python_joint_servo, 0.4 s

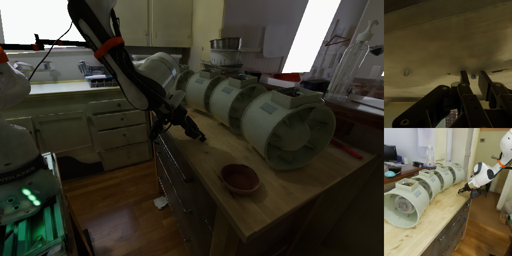R joints -30 8 3 -134 -140 169 146, 524 -232 14, 58 -42 -70, 58 82 -1, 21. Camera 141 -597 321, 60 66 -45, 75 -66 3
arm.servo_j([-0.517, 0.145, 0.060, -2.346, -2.447, 2.943, 2.543])
arm.gripper.move(0.021)

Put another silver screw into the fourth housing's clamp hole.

arm.servo_j([-0.517, 0.163, 0.074, -2.333, -2.474, 2.908, 2.588])
arm.gripper.move(0.020)
